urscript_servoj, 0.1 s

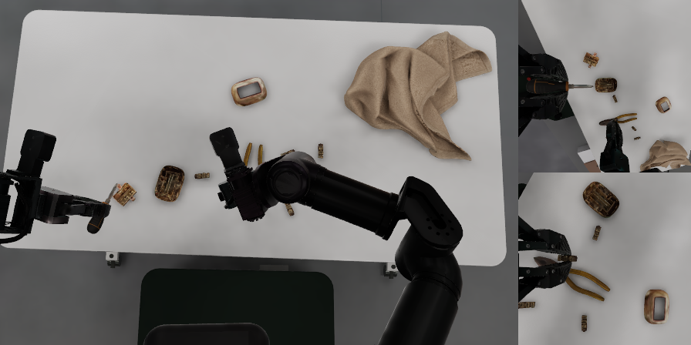R joints -64 -31 83 -99 -126 41 -68, 397 -8 50, 23 13 -96, 41 -91 -3, 11. L joints -96 85 -96 -115 133 66 23, 324 253 187, 9 -45 -89, -27 -87 41, 18. Camera 180 -61 1291, 20 0 -98, 2 -100 0
servoj([-1.1102, -0.5338, 1.4429, -1.7313, -2.2028, 0.7194, -1.1833]) # right
rq_move(224) # right
servoj([-1.6683, 1.4917, -1.6733, -2.0116, 2.3199, 1.1519, 0.4023]) # left
rq_move(206) # left

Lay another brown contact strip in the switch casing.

servoj([-1.0765, -0.4521, 1.4212, -1.6953, -2.2205, 0.6427, -1.2558]) # right
rq_move(255) # right
servoj([-1.6690, 1.4900, -1.6730, -2.0116, 2.3206, 1.1519, 0.4051]) # left
rq_move(255) # left
